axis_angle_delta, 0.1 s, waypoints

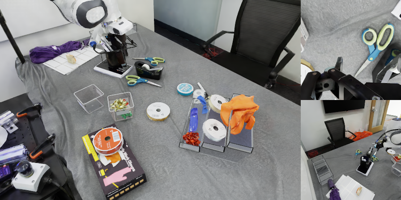R 606 9 143, 16 -6 -99, 57 82 4, 88. Camera 234 -709 631, 42 61 -67, 80 -60 -4

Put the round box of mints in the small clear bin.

position: 3.9 -4.3 -1.7; rotation: -0.30 -0.09 0.95 2.8; gripper: 8.8
